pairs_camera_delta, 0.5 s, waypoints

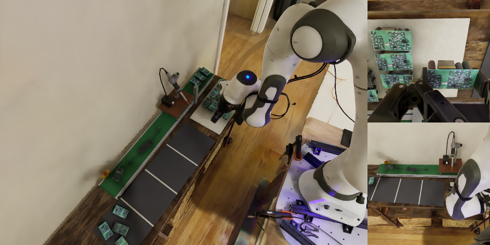R 166 -29 1078, -18 38 91, -58 70 -41, 62. Camera 993, 0 -51 -86

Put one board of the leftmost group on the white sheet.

position x=-12 y=+9 z=+44 rotation rx=+0.9 ry=-2.1 rz=-0.6 grip=-40
